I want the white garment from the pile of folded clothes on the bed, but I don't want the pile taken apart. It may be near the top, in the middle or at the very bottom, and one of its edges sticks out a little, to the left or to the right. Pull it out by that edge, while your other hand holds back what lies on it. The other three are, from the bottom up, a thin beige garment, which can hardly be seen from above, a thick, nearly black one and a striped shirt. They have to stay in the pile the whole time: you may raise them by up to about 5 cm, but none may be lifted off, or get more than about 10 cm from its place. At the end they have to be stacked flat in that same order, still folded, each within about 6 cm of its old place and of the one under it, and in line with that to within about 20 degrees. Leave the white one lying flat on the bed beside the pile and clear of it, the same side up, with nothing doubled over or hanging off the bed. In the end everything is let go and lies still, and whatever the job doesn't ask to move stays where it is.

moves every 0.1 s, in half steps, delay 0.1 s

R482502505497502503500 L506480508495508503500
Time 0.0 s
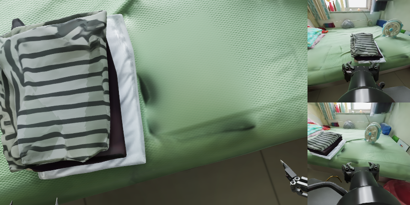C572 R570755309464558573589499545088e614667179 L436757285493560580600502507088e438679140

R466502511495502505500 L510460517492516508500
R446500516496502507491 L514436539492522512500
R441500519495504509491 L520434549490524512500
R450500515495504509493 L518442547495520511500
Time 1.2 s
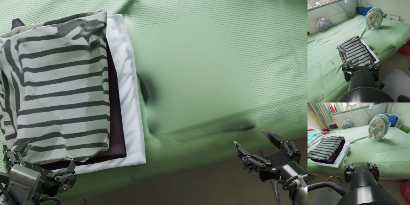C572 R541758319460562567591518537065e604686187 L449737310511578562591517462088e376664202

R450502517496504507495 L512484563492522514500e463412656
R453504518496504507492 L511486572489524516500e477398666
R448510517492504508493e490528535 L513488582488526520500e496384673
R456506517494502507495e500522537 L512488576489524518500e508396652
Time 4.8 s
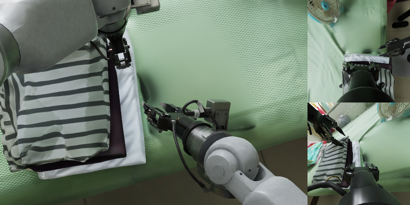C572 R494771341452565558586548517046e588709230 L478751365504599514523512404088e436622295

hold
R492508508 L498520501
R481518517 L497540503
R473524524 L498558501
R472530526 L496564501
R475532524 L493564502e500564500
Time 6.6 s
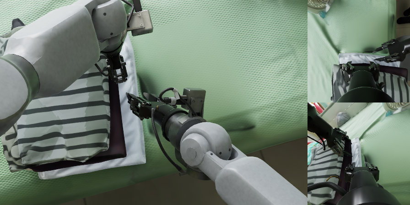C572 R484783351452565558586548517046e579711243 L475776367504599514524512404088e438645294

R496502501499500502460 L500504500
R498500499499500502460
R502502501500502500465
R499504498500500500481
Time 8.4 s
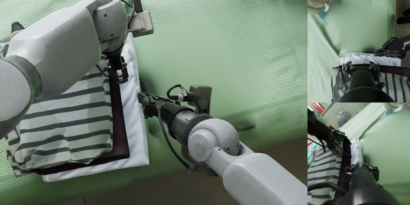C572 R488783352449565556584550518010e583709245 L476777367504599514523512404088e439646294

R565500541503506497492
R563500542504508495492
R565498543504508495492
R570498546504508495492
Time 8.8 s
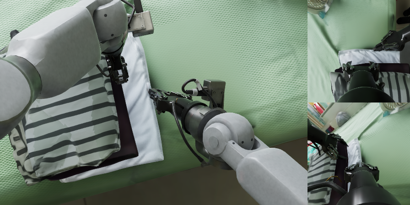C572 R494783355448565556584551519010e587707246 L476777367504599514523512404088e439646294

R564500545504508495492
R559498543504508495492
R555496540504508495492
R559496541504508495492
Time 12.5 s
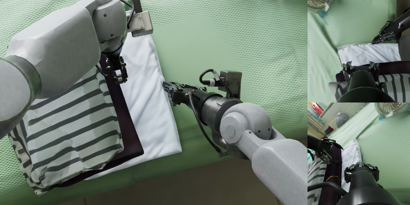C572 R500784359448565555584551519010e590706248 L475777367504599514523512404088e438645294

R508498508
R506498508
R506498508
R507498506 L517502478500498500500
R507498506 L531502457501496502500
R507498506 L539504434500494500500
R505498505 L541502428499494498500
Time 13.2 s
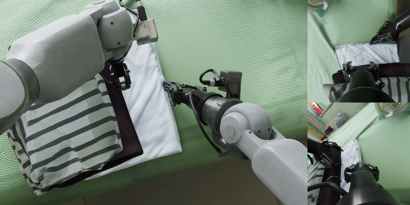C572 R500783359448565555584551519010e590706248 L478778358501599515528514405088e435645293

R505500504 L531500442
R503500503 L531500442500498500500
R503500503 L528500437502494501500
L529502440
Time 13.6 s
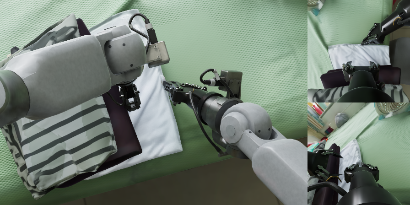C572 R501783359448565555584551519010e590706248 L482779348500599516531515406088e431644293

L523502440498498499500
L517502440500494500500
R515496506e514492508 L506500456500504500500
R526494509e521488508 L496500478498512499500e509472507
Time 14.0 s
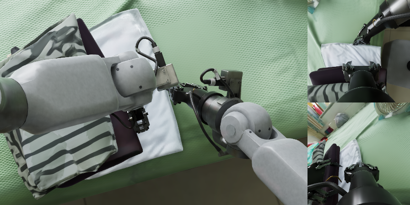C572 R502783359448565555584551519010e591705248 L486780337500599515532514406088e430640293

R541490517502502499491 L481496503502510501500e509468507
R539488517 L480496505501510502500
R547490519500502500491 L477498502499512502500
R552494521 L476496506501512502500
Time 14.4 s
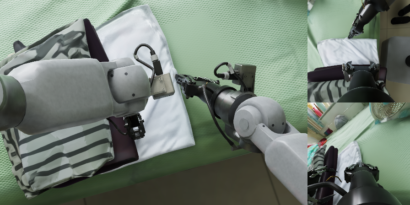C572 R513781365450565557585550518010e596702249 L482780336502599514524514404088e431636294

R549494520501502498491 L474496505502510501500
R541494517 L479496502500510500500
R519496507 L487496501500506500500
R520498510 L494496507
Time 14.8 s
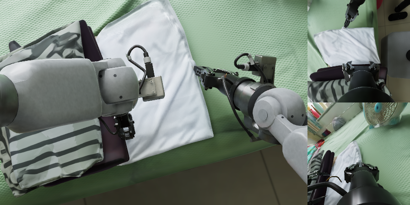C572 R521780368452565558586548517010e599700250 L478780337502599514519514403088e430635293

R517498507499500502491 L501498504
R521498508 L501498502
R513500506 L501498502
R502500501 L501498502
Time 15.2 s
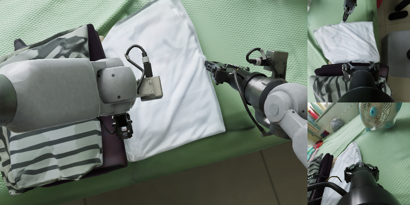C572 R526780371452565559586548517010e601699251 L478780337502599515518514403088e430634293

R502500501499500502491 L501498502
R504500501e511490507
R501500498e512490510
R501500498
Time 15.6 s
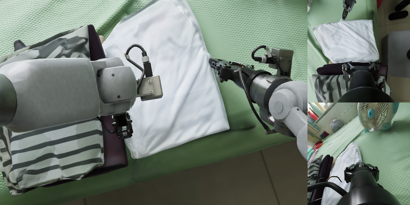C572 R530780373453565560587548516010e602698252 L478780337502599515518514403088e430634293

R497502497
R488500492
R478500490
R477500487
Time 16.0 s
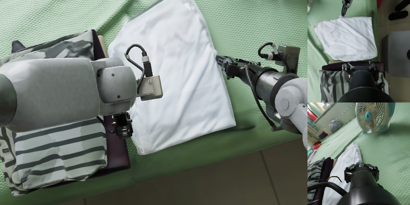C572 R533780374454565560587547515010e603696253 L478780337502599515518514403088e430634293

R477500487
R475500487
R475502487
R477502487
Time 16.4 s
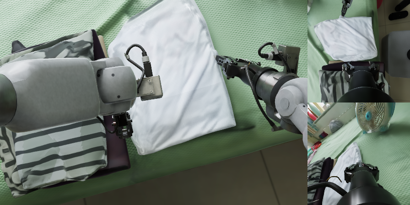C572 R532780374454565560587547515010e603696253 L478780337502599515518514403088e430634293

R480502490
R486500492
R493498496
R496500499
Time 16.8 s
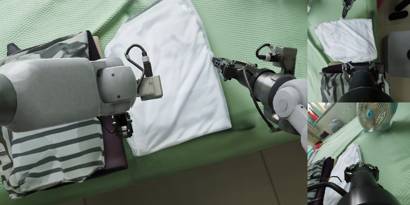C572 R530780373452565559586548516010e603697253 L478780337502599515518514403088e430634293

hold
hold
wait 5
R510498509501502498491 L498470499
R519498515 L498440501499498502500
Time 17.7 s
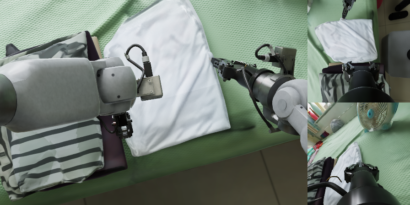C572 R530780373452565559586549516010e603697253 L478776337502599515518514403088e429631293

R519496515502504499491 L497446503
R528498520502506499491 L491448502
R535500524501506498491 L477442494
R540500528501508498491 L473434501499498502500
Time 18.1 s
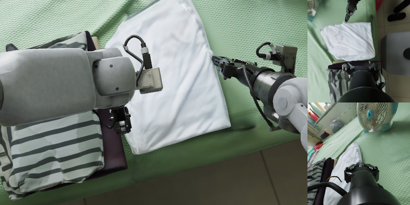C572 R532780375452565560586549515010e603697254 L475765337501599515519514403088e425622292

R541498530501508498491 L465442499
R543500526501508498491 L455448496499498502500
R541500526501508496491 L449452498e488440484
R541502524501508496491 L443464497499498504500e490444485
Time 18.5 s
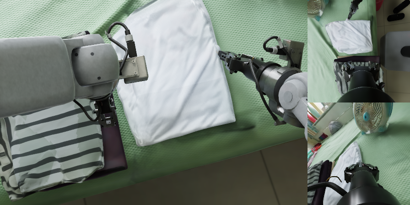C572 R536780378454565561586549512010e602696255 L467755337500599515520514403088e420612288

R543502526502506499491 L431472495
R543504524502506499491 L431480493
R544506522501508496491 L431488493499496502500
R538506519501508496491 L438496493e485478486
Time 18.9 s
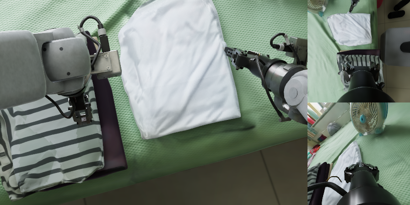C572 R540781380455565562586549511010e602696256 L456751337499599515521515403088e417606285

R534506518501506498491 L442500492e492480490
R531504515 L450500492499498504500
R529504514 L460502493
R526504511501504496491 L471504494
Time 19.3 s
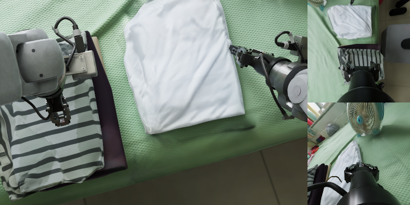C572 R542782382456564562586550510010e602696257 L446751336497599514522515404088e414603283

R525504509501506496491 L476506496
R521504508 L480506497
R521504508e507494506 L482504497e506494502
R521504508e507492506 L482504497e508492502
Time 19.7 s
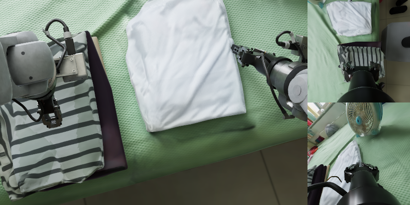C572 R543783383457564563586549508010e602696257 L443752335498599514522514403088e413603283

R523504506 L481502501
R523504506 L483502502
R523504506 L487502501
R523504506 L492500500
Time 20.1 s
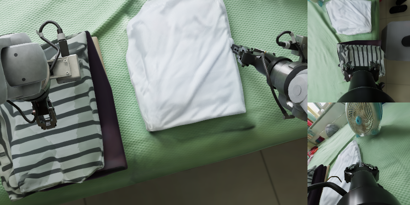C572 R543783383457564563586550509010e602696258 L440752334497599514522514403088e414602283

R523504506 L496500501
R524504504 L496500501
R522504504
R520504503
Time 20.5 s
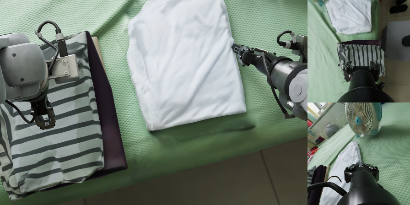C572 R544783384458564564587549508010e602695258 L440752334497599514522514404088e413602282

R514504502
R510502501
R506502500
R504502499
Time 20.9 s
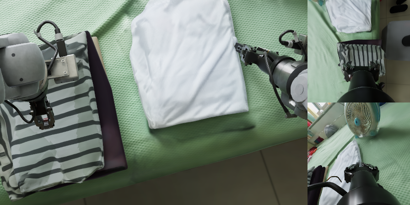C572 R545783384458564564587548508010e602695258 L440752335497599514522514404088e413602282

hold
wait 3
R501502498500500500536 L500518500
R501502498500500500536 L500534500
R506484485500500500530 L501550498499500502500
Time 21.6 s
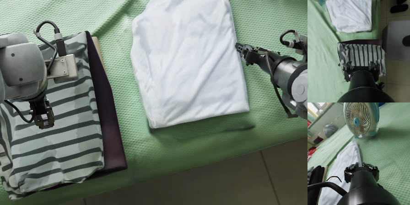C572 R548784383460566564588547507038e605694256 L439756335497599514522515404088e414606284

R502462471501498502512 L502554499
R512442466 L502554499502500501500
R513432466 L502550499
R503446476 L503536497
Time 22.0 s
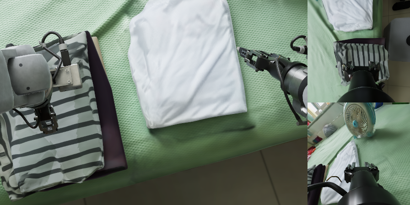C572 R552777377460566564588547506044e610691251 L439765335496599515522516404088e414612286

R498446479501498502526 L502528499
R500444477501500502526 L502522501
R505442481503500503519 L502522499e494524500
R495462488503498503505 L502514499e492518498
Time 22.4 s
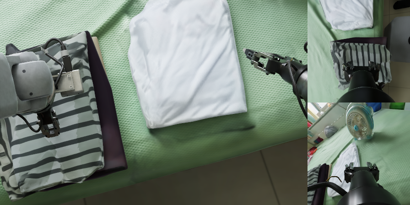C572 R555768371460566564588547506069e617687246 L440769335496599515522516404089e415616287

R494468492503498503519 L503514497
R496468493501498502518 L501514496
R498466493501500502514 L501516496
R495470496 L501516496
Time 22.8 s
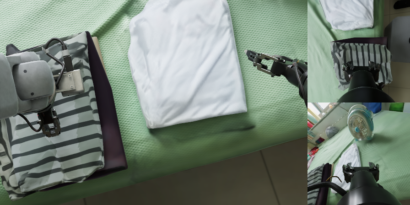C572 R556764369460566564588547506087e620683244 L440769336496599515522516404089e414617286

R493476496 L502516494
R494476498 L502516494
R496476499e514482502 L502518494
R495476496e514482502 L502518494
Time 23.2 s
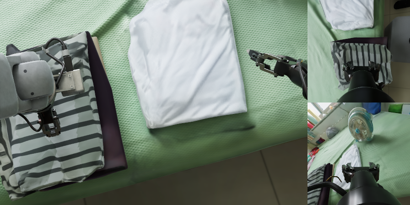C572 R557761368460566564588548506087e622681242 L440770336496599515523516404090e414617287

R495480496 L502520494
R490484499 L502520494
R491486502 L502520494
R491488504 L502520494
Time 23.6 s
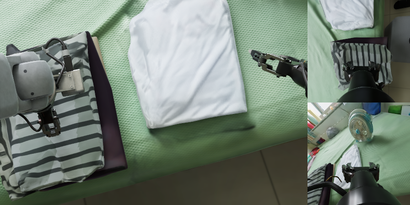C572 R557760367460566564588547506087e624679242 L440770336496599515523516404090e414617287

R493490504 L502520494
R493490504 L502520494
R493490504 L502520494
R493492504 L502520494
R495494503 L502520494
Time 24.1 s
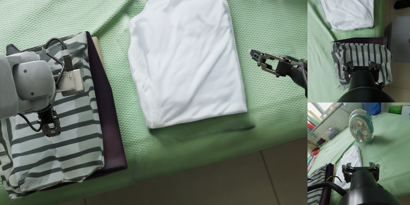C572 R557759367459565564588548507087e624679242 L440770336496599516523516404090e414617287

R498496501 L502520494
L502520494
L502520494
L502520494
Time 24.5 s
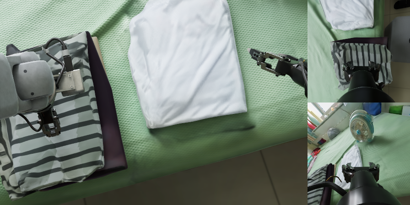C572 R556759367459565564587548507087e624679242 L440770336496599516523516404090e414617287

L502520494
L507514506
L514510518500504500500
L519510528
L500500500500500500500
L500500500
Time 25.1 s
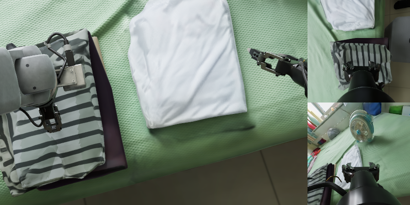C572 R556759367459565564587548507087e624679242 L441769340496599516522517404090e415617287

L492504477
L496504484
L497504487
L498504491
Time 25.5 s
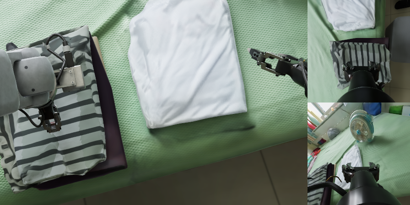C572 R556759368459565564587548507087e624679242 L440769338496599516522517404089e415617287

L498504491
L500506494
L502508494
L504508499498502499500
L508508502
L512506508
L516506511498504499500
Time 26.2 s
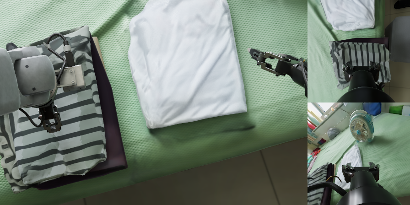C572 R556759368459565564587548507087e624679242 L440769338496599515521515404089e416617287

L519504514
L522506517
L523506515501504498500e501516502
L523506513e499516502
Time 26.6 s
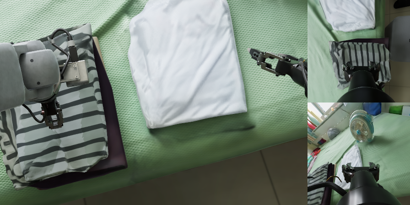C572 R556759368459565564587548507087e624679242 L442769341495599514520515403089e417618288

L521506508
L519506507501504498500
L522506510
L521506508
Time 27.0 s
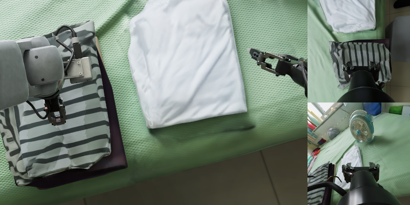C572 R556759368459565564587548507087e624679242 L443769342495599514519515403089e417619288

L516506502
L513506499
L513506499
L513506499
L513506499
L513506499
L513506499
L513506499
L513506499
L513506499
L513506499
L513506499
L513506499
L510472494
L507440491
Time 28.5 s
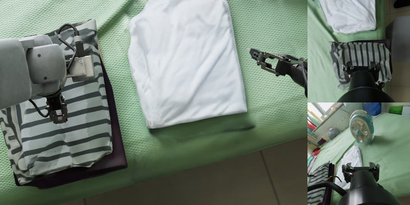C572 R556759368459565564587548507087e624679242 L444766340496599514518514403089e416614287

L495406482
L484390477
L476396452
L473406439
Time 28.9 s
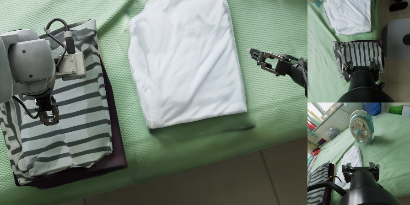C572 R556759368459565564587548507087e624679242 L441750334496599514518514403089e411603280

L467420424
L467430418
L481460449
L497482487e502478486
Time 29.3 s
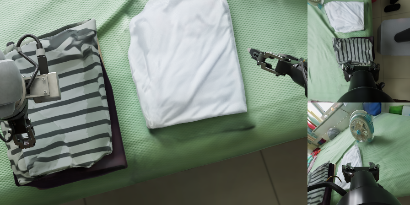C572 R556759368459565564587548507087e624679242 L434738319496599513519514403089e403590270

L504494507e512488503
L503494511
L504494509
L504494509
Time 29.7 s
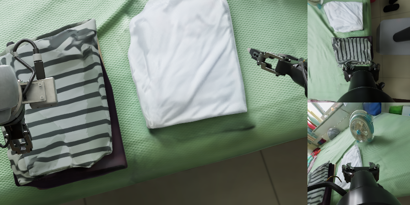C572 R556759368459565564587548507087e624679242 L434737319496599514518514403089e403588269

L504496507
L503498505
L501498504
hold
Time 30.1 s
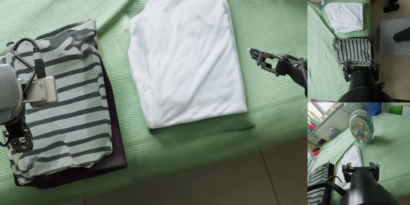C572 R556759368459565564587548507087e624679242 L434737320496599514518515403089e403588268

hold
hold
hold
hold
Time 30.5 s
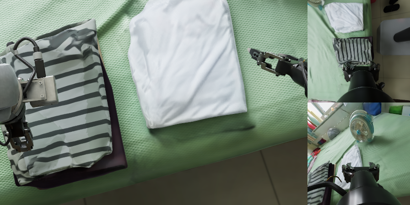C572 R556759368459565564587548507087e624679242 L434737320496599514518515403089e403588268

hold
hold
hold
hold
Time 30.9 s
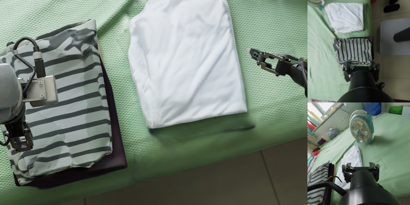C572 R556759368459565564587548507087e624679242 L434737320496599514518515403089e403588268

hold
hold
hold
hold
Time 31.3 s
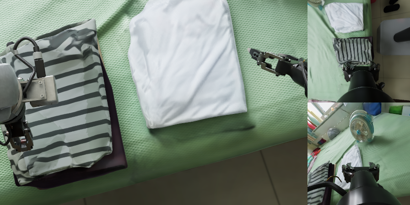C572 R556759368459565564587548507087e624679242 L434737320496599514518515403089e403588268

done
